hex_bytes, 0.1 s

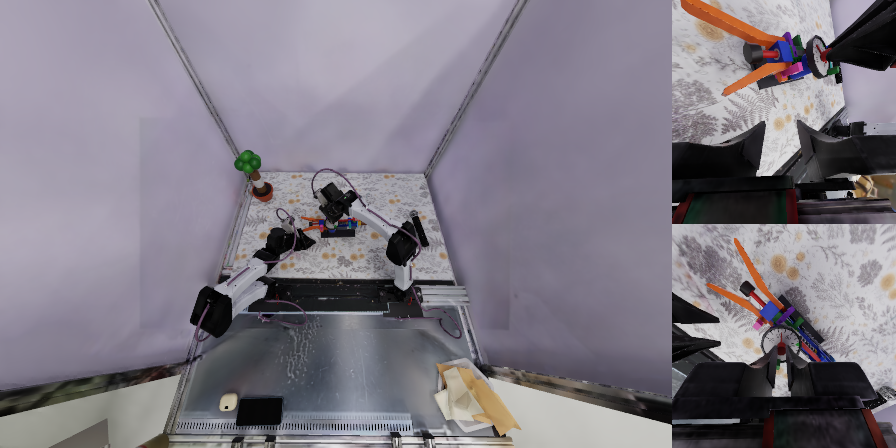R -23 812 492, -36 87 33, 68 1 73, 15. L -128 868 403, 64 45 63, 70 -67 -23, 50. Camera 972, 0 87 50, 100 0 0

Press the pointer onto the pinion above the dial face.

7FE7FE7D38067DF803AC68008008008008008006CE
